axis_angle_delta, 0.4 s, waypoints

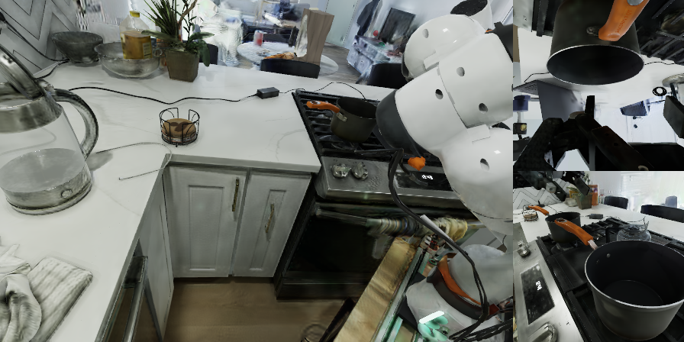R 241 -510 266, -27 -74 -62, 93 -36 3, 65. Camera 201 600 472, 48 -62 -62, -70 -69 15

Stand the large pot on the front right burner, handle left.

position: -0.6 0.4 1.2; rotation: -0.15 0.84 -0.53 2.6; gripper: 6.6
